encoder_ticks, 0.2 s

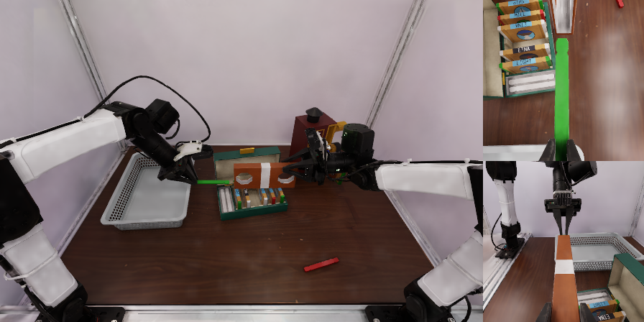R joints 22 89 51 27 -69 -10, 293 -114 256, -1 100 -7, 100 1 0, 21. L joints -29 97 91 -64 28 55, 290 144 211, 2 -56 -83, -100 -2 -1, 11. Camera -176 10 659, 77 0 -63, 0 -100 0
2295,3065,2630,2355,1265,1932,21,1714,3151,3084,1317,2369,2670,11

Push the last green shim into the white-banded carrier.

2291,3075,2618,2422,1260,1965,0,1700,3170,3110,1312,2368,2660,0
